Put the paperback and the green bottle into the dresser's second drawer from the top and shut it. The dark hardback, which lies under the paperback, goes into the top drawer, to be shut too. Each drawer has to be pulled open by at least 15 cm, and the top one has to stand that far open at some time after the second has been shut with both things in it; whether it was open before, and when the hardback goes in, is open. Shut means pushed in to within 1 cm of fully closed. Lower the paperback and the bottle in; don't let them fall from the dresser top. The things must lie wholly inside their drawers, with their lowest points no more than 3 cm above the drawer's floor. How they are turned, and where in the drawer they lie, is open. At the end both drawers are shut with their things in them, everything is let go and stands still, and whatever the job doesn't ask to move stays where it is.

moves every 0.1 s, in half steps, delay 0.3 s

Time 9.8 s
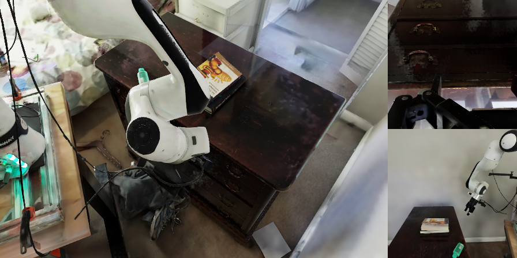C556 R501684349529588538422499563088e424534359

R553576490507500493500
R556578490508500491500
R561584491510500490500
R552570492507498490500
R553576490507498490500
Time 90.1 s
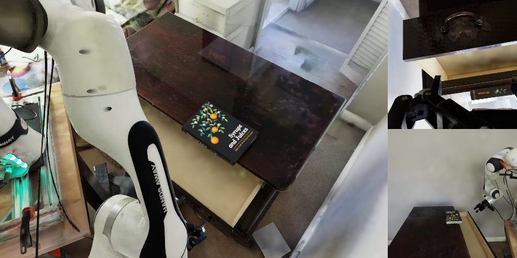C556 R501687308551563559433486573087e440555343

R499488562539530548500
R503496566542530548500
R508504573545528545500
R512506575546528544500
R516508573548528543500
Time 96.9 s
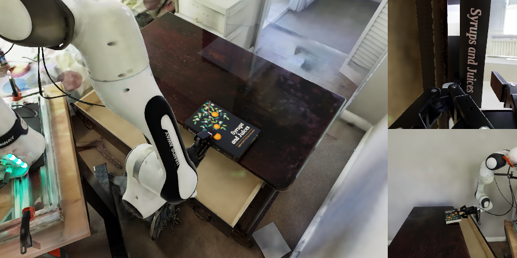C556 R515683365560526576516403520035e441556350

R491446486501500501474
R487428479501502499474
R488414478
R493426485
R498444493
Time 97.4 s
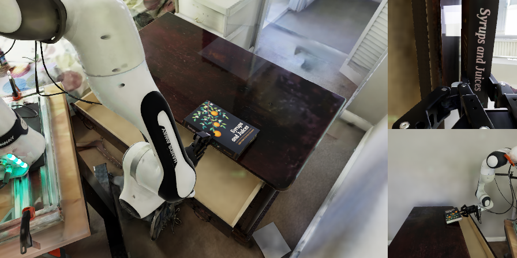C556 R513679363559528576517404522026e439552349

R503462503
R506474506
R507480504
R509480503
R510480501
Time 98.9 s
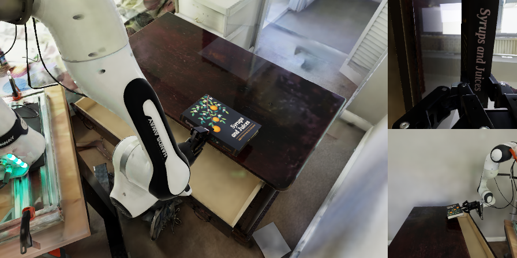C556 R512670362560526576516403520026e434544348

hold
R503502497
R484496474494500506490
R465490450486500512490
R450482433482500516490
R443470424478502518490
R439462425478504518490
R439460431478504518490
R436470437476504519490
R435482438474502522490
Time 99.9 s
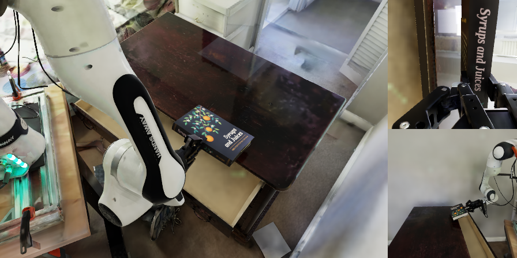C556 R504670350557540572525408531026e429539346

R445490451476502519490
R462522470476502519490
R480552486476502519490
R490568496479500519490
R507580515482498516490
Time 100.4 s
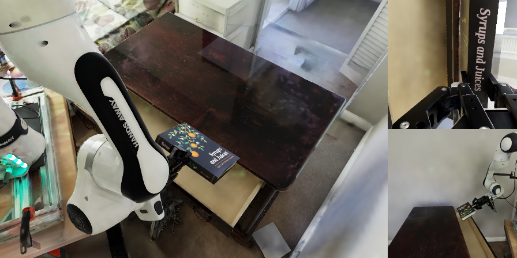C556 R494668337552557564536418544026e421531346

R525588526485500513490
R539588526488500510490
R553586534489500506490
R562582539490500505490
R562574537492502503490
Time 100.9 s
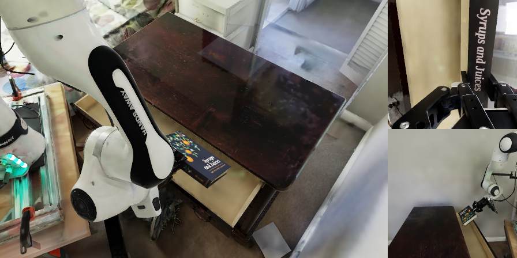C556 R492679341546566559542425551026e424533350

R563574541493500502490e552564535
R566574544493502502490e550566534
R556562531
R550558523
R546554519
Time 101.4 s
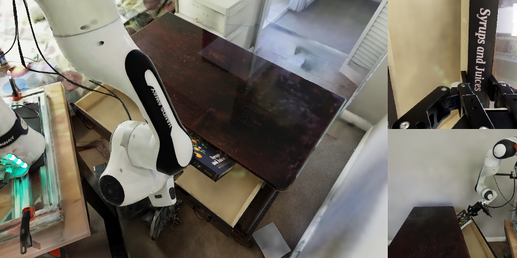C556 R499689349545568558543427553026e431540355

R536550506493502502532
R525548499492502503532
R520558497485502510536
R517574497476502516528
R517588502475502518522
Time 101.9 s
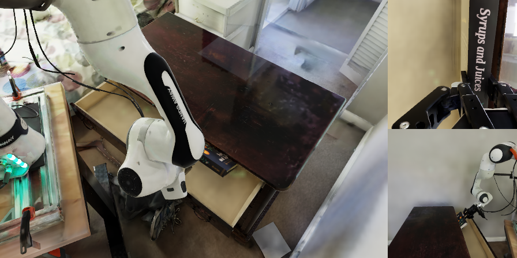C556 R505695355545569557543427553033e435547358

R516598509476500516513
R517600514482498513500
R519596512486498509500
R520586508489500506500
R517568502490502505500
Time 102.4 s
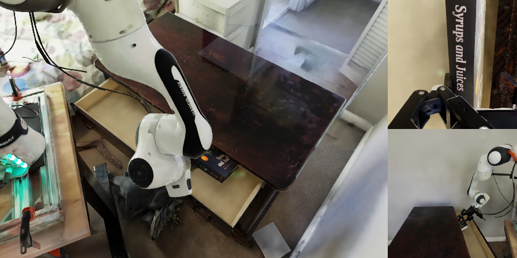C556 R507702356541576551548435558065e437550361

R513552498492502503500
R504542493486500509507
R497536489479500513507
R493534485476500516506
R493532490479498513500
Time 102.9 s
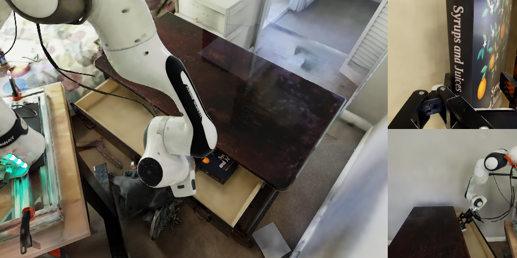C556 R508710357538578549550438560065e440557364

R493530487479498513500
R490528482478498515500
R488528475476498516500
R485528475476498516500
R488528481481498512500
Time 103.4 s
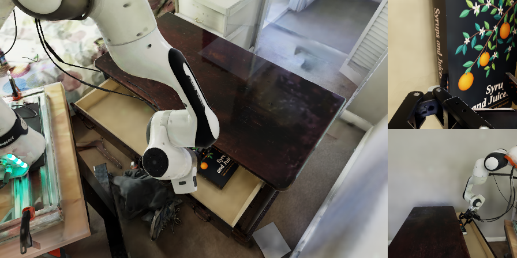C556 R507712356534584542554446564072e440557367

R491526483485498507500
R493526485487498505500
R494526483489498506500
R494526483490498505500
R494526486490498505500
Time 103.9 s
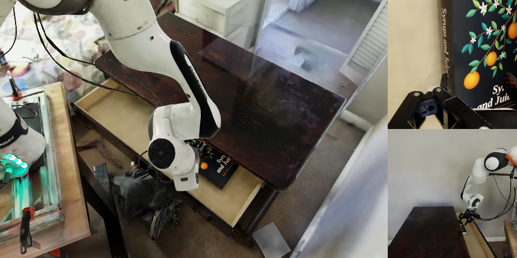C556 R506712355529588537557453568072e439557370

R494526489490498505500
R497524494492498503500
R500518497
R501510499
R503502497
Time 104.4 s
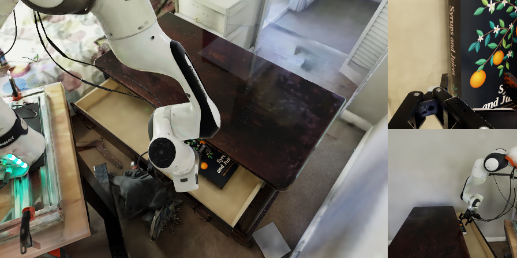C556 R505714353527590534557456569072e439558371

R504496496
R503492497
R501494501
R500494503
R499494504
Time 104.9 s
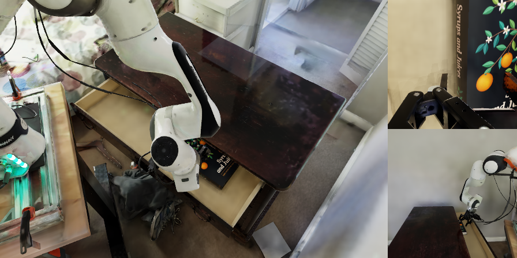C556 R505716353526591532557459571072e439561373

R499494504
R499494504
R499494504
R499494504
R488450492
R478404479
R462368456513500493500
R450346439521500487500
R436372434528498482460
R429404430531496479460
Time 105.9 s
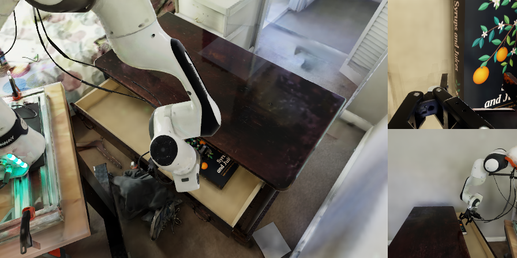C556 R506711350527591531557458571072e438557371

R426434430528494479460
R441462452521494484460
R444480455518494487460
R446494455517492488460
R442502445517492485469
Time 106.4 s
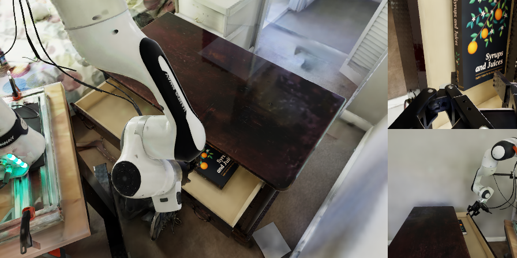C556 R497691334539581544553441561041e431541357

R452504449514492488478
R452524443514494488488
R453544445515494487500
R452562443515494487500
R466586457512492490500
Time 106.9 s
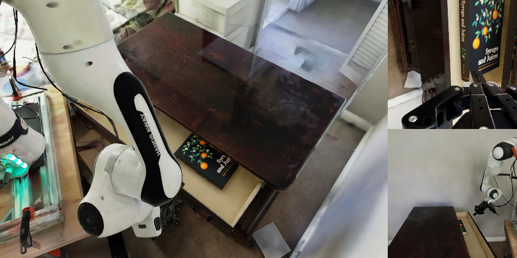C556 R489690326544573552548432555001e431541347

R485604475511494491500e558608442
R503618494508494491500e557616452
R510600504506494494500
R523592519506494494500
R536584532506494494500
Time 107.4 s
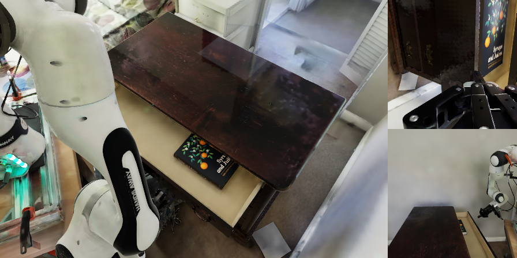C556 R482699318549565558543424549000e437550336

R548562543504496493500
R548544548503496494500
R552528555501496496500
R554520559501496496500
R500500500500500500500
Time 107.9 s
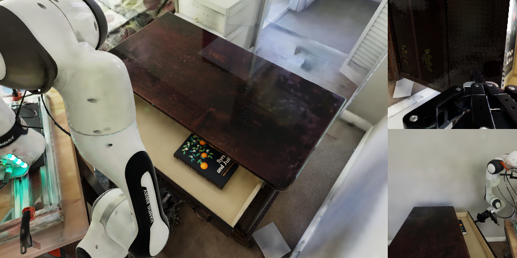C556 R487711324550561561540421546000e443562333

R500500500
R491500489
R491500489
R491500492
R491500495
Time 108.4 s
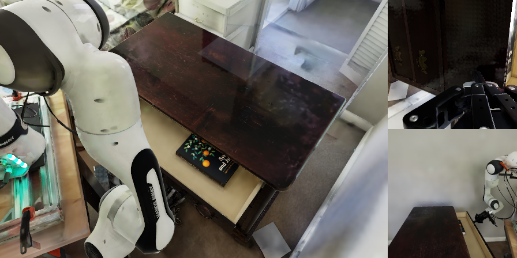C556 R490712327551560562539420545000e443564334

R491500497
R492500500
R493500502
R494500503
R497500503
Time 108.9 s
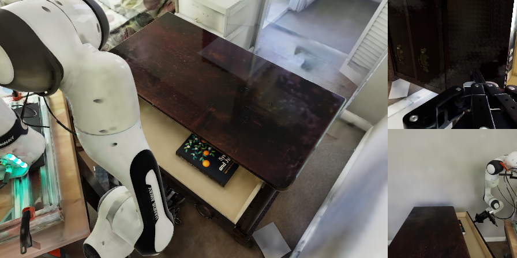C556 R490712325551560561539420545000e443564334

hold
hold
hold
R506502508
R512504514
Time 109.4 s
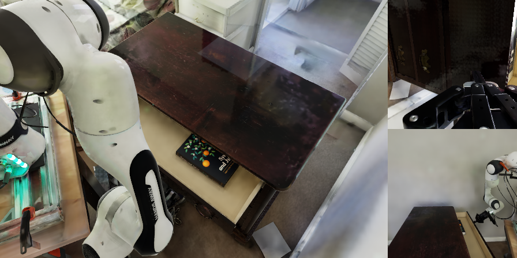C556 R489712326551560562540420545000e443564334

R516506521
R520508525
R536514540500498497500
R551518551501498496500
R568518568503498494500
R581518583504500493500
R589518592504500493500
R577518579
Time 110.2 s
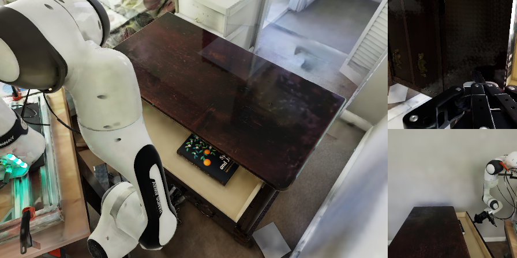C556 R491712331550559563538419545000e444564336

R577518579
R577518576503502497500
R580518579503502497500
R568518565
R571518567
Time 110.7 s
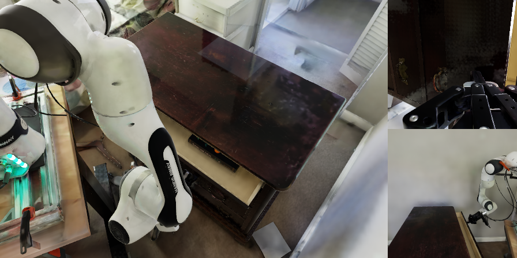C556 R502712345551556565536417543000e445565341

R575518572
R564520558
R559520554
R555520547
R549520538
